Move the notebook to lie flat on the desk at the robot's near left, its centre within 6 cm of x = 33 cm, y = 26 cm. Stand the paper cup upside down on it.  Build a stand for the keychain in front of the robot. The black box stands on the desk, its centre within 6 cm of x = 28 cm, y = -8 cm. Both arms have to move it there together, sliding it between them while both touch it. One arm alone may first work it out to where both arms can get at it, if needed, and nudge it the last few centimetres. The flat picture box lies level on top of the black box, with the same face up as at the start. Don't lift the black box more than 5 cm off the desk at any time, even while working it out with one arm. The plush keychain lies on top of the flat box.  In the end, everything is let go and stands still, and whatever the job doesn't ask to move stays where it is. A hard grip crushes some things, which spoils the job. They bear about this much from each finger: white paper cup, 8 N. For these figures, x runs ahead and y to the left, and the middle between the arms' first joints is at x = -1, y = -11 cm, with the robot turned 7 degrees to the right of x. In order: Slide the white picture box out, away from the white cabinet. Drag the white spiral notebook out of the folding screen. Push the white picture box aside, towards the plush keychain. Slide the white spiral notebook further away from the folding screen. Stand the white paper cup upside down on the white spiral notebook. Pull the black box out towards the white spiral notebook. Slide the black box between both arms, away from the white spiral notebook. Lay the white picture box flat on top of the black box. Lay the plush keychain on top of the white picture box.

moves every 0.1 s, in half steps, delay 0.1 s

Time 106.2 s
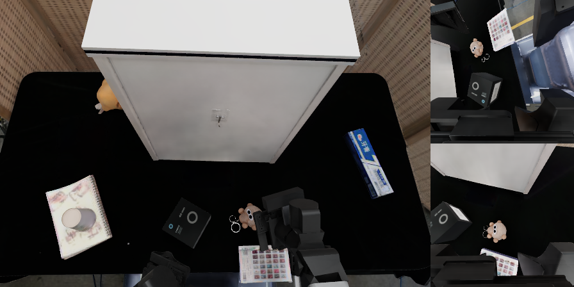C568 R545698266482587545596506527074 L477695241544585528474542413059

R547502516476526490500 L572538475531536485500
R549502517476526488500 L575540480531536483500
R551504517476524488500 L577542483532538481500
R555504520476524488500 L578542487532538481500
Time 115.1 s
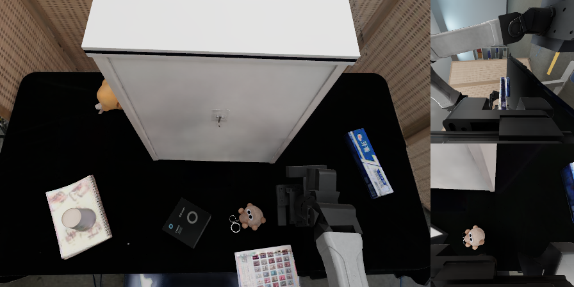C568 R559697273499595531600500505074 L521683230596521520480598496015

L417542542492442523490
L418540545495442519490
L419542549495442517490
L419540549497442518490
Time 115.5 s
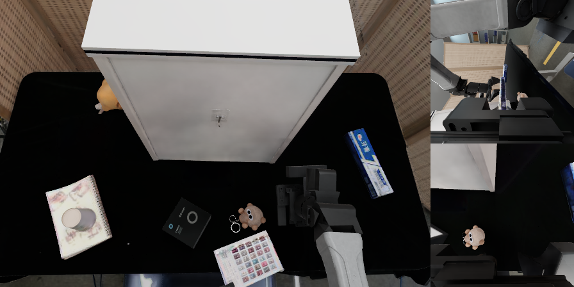C568 R559697273499595531600500505074 L513681234588523541480597488015

L420536554498442516490
L420534552498444514490
L422532554499444512490
L422528552499446510490
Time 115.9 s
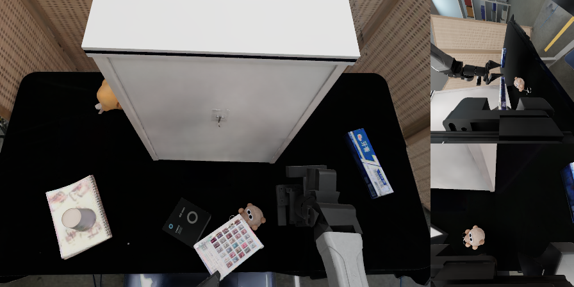C568 R559697273499595531600500505074 L505682240577524559483597483015

L424528555499446510490
L426530553499450510490
L437530546501458513490
L444528539501466513490
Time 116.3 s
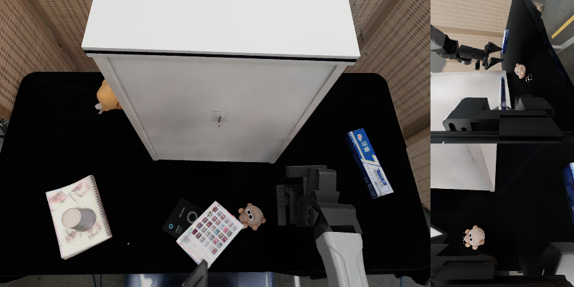C568 R559697273499595531600500505074 L498683246564523574488597480015

L452526533501472513490
L455526532499476510490
L460524527499480510490
L463524522499482510490
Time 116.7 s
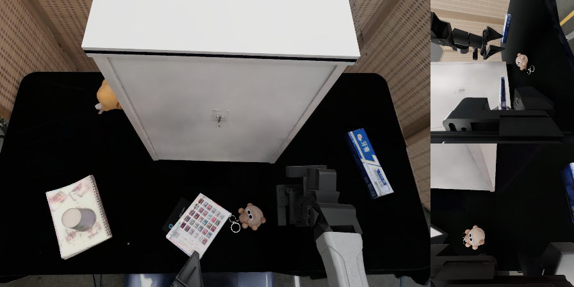C568 R559697273499595531600500505074 L492684251554523581491597479015

L466524518499484510490
L466526518499484510490
L466526520499484510490
L469528517499486510490
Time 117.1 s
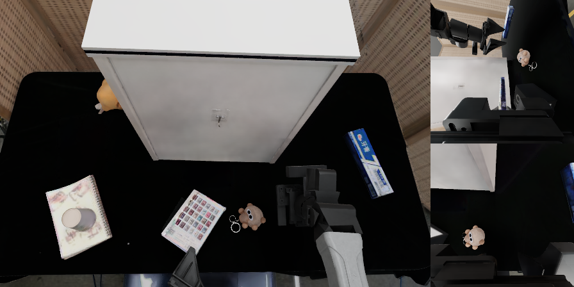C568 R559697273499595531600500505074 L490684253551522583492597478015

L472528511499488512490
L475528508499490512490
L476528506499492512490
L478528505499492512490
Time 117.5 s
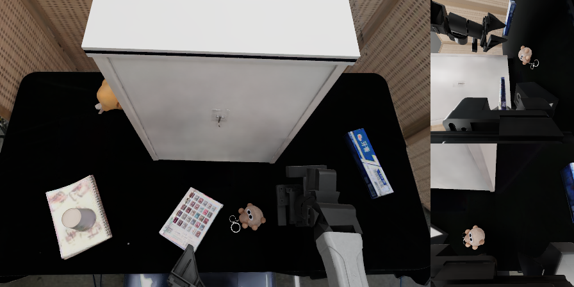C568 R559697273499595531600500505074 L490683254549522584494597478015

L478528505499492512490
L478528505498492514490
L479526503499494512490
L485518502499496510490
